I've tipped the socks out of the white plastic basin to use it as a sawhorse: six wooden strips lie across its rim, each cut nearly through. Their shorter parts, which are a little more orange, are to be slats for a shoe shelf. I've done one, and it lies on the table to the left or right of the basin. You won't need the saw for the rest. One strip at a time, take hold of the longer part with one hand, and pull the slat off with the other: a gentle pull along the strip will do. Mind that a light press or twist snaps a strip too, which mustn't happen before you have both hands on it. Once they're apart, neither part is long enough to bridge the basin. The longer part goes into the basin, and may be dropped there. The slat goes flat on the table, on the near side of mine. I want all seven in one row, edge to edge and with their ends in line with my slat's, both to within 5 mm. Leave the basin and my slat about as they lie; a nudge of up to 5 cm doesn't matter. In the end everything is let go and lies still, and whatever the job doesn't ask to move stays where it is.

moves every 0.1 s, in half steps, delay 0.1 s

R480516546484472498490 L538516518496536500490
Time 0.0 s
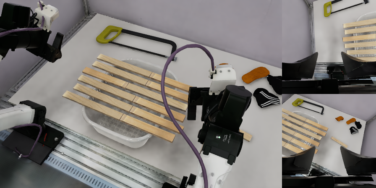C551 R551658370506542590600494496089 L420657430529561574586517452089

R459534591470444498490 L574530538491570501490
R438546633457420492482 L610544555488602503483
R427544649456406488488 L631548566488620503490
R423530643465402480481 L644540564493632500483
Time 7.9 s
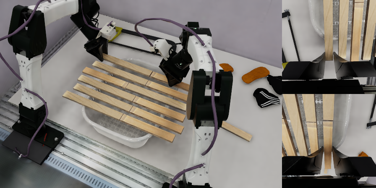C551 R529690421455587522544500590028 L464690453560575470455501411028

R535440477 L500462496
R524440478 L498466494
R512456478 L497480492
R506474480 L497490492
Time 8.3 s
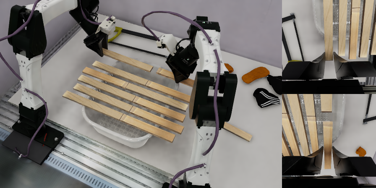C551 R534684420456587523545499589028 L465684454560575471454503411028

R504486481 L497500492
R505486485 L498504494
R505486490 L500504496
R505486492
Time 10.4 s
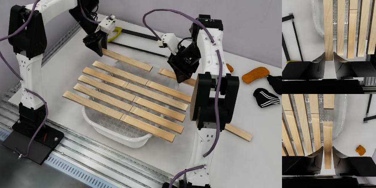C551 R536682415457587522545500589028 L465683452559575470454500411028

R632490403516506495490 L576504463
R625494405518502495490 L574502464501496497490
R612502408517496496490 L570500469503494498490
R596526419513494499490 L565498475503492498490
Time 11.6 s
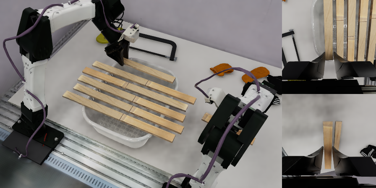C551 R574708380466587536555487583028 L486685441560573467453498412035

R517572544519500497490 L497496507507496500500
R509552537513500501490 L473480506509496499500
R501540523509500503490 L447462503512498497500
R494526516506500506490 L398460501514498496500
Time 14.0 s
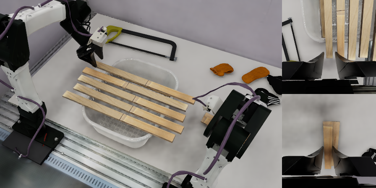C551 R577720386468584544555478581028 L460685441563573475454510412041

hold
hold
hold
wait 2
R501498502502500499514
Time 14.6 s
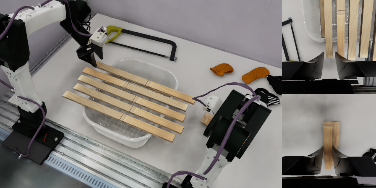C551 R576720386468584544555478581028 L460685441563573475454510412041

R501500502502500499510
R501500502502500499509
hold
hold
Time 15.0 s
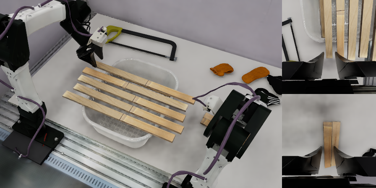C551 R576720386468584544555478581038 L460685440563573475454509412041

hold
R501462502 L499504503
R500424500500498500500 L499506503499500503500
R500370500497496502500 L499508503
R498332497495494503500 L500510504497500502500
R476334492488492508500 L500512504
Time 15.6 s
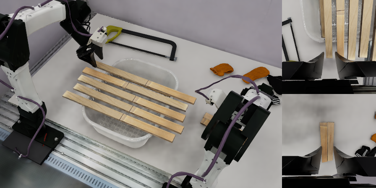C551 R579708388470583546554475580038 L460685440563573474454509412041

R449356483481490515500 L500512504
R407400489476488518500 L502506503
R379430500474488519500 L502502503
R351468516473490517500
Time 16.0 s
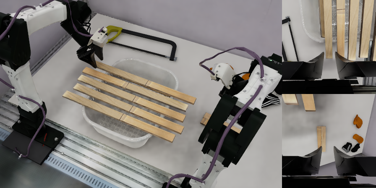C551 R575683392467583545550475583038 L460686441563573474454507412041

R340488529474494515500 L501502502
R337498543478500510500
R342500554480502506500
R349502569485506503500
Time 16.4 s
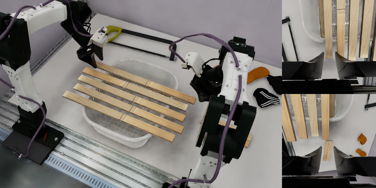C551 R548680398457584532543488590038 L460686441563573473454507412041

R355506582487508501500
R395526570489510502500
R432540553493512500500
R477546531496512498500
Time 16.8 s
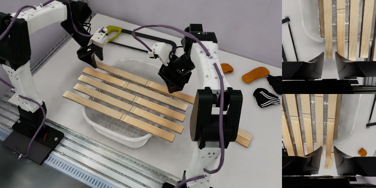C551 R524681407454585525540495592038 L460686441562573473454507412041

R501546523500512496500
R507542515500508496500
R505534511500504496500
R505522511
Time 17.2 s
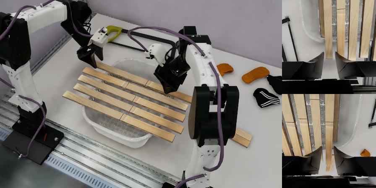C551 R523684409454585526544496590038 L460686441562573473454507412041

R504520509
R504520507
R504520507
R505518504
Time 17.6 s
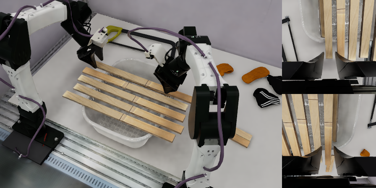C551 R523685409455585527544495589038 L460686441562573473454507412041

R502514503
R501510502
R500506500
hold
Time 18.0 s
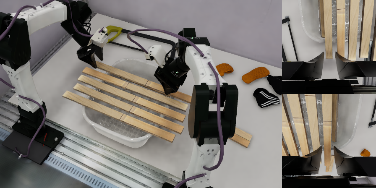C551 R524687410456586527545495589038 L460686441562573473454507412041

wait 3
R497498499
R496498500
R496498500
hold
hold
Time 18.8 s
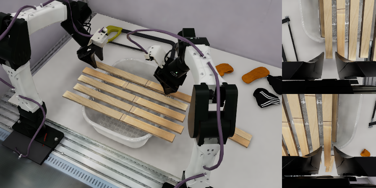C551 R524687410456586527545495589038 L460686441562573473454507412041

hold
hold
hold
hold
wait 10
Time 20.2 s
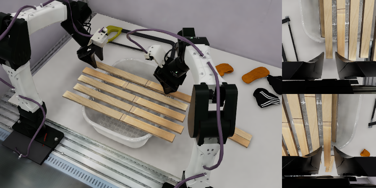C551 R523687410456586527545495589038 L460686441563573473454507412041

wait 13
R500508500496500500500 L501508502497500502500
R500514500 L501514502
R500518500493500500500 L501518502493500504500
R499518498493500500500 L498522501492500505500
R499516498 L498524501492498505500
R499514498 L498524501492498505500
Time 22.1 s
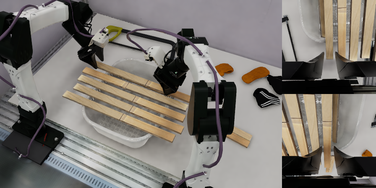C551 R523689410456587524545497589038 L460688441562573472454505411041

R499508498 L499518498493500504500
R499506498 L498514497495500503500
R499506498 L498510497
R501506497 L496506498
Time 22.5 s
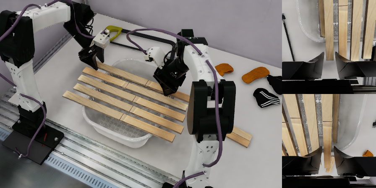C551 R523690410456587524545498590038 L460690442561573470454503411041

R502506499 L498506497
R502506499 L498506497
R502506499 L498506497
R502506499 L496506498
R500504500 L496506498
L498506497
L498504497
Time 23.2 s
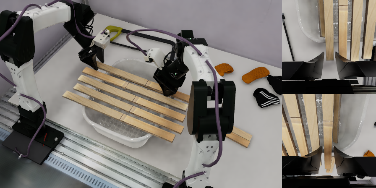C551 R523691410456587523545499590038 L460690442561574470454502411041

L498502497
L498502497
L498502497
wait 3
L501502497498500501474
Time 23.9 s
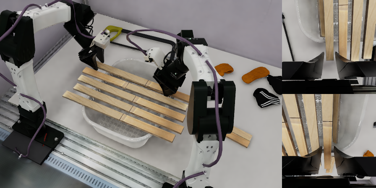C551 R523690410456587523545498590038 L460690442561574470454502411041

L499502498498500501474
L499502498498500501480
L500502500498498501488
L500502500498500501488
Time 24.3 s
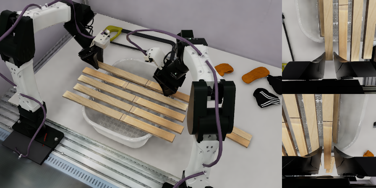C551 R523691410456587523545498590038 L460690442561574470454502411028

L499502498498500501488
R500500500498500501476
R500500500498500501476
R500500500498500501482
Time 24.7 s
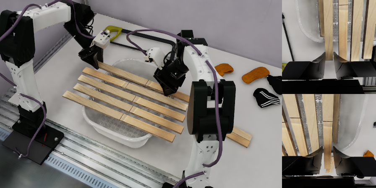C551 R523691410456587523545498590030 L460690442561574470454502411028

R500500500498500501487
R500500500500500500487
R500500500500500500487
R511498495 L500498500
R520496490
R526488485 L500492500
R530482480 L500484500
R535466477 L500472500
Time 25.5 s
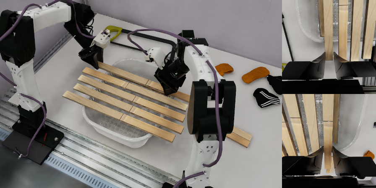C551 R524690410455586523545499589028 L460690442560574470454501411028

R539450475 L500460500
R537438476 L500452500
R529432482504496495490 L504446502507500496490
R517446482504496495490 L505456504507500496490
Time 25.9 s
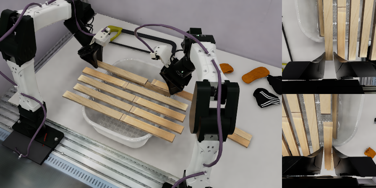C551 R528687409455587522546501589028 L460688441559574468454498411028

R512462482 L504466502507500496490
R508476483 L505472504507500496490
R509478487503496498490 L506474506507500493490
R508478490505496497490 L505474508507500493490
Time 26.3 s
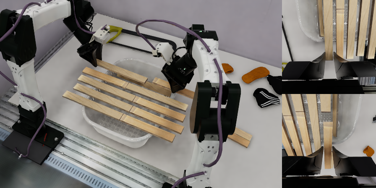C551 R529684408455587521546502589028 L459686441558574467454497411028

R507476493505496497490 L507474510509500492490
R507478496508498497490 L507476507507500493490
R505478497508498497490 L507482503506500494490
R505484497506500498490 L506486501506500494490
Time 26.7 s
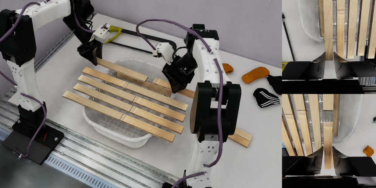C551 R529682407455587521545501590028 L460685441559574468454498411028

R503494498 L504486500504500495490
R503504501 L503488501
R501508502 L504492500
R501508502 L504498500
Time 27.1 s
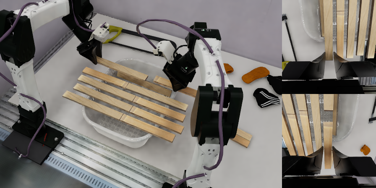C551 R530680406456587523544498590028 L460683441560574470454500411028

R501508502 L504500500
R501508502
R499508503
R499508503
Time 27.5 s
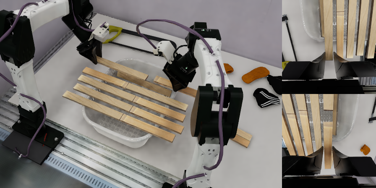C551 R530680406456587524544498590028 L460683441560574470454501411028

R499506503
R499506503
R499506503
R498506501
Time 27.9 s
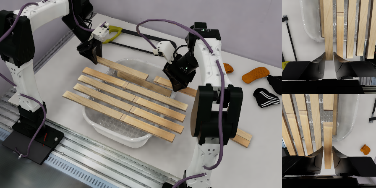C551 R530680406456587523544499590028 L460683441560574470454501411028

hold
hold
hold
R545500471503502498490 L531504489
R590500440508504497490 L562504479
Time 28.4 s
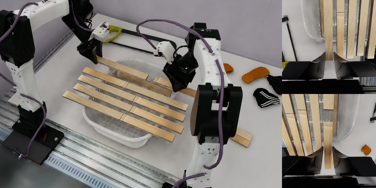C551 R530681406456587523544499590028 L460683441561574470454501411028

R631498411511506495490 L589506469
R641484397517504494490 L599508465
R626478400522498493490 L586510475498492504490
R611490400518492495490 L574512486498490504490
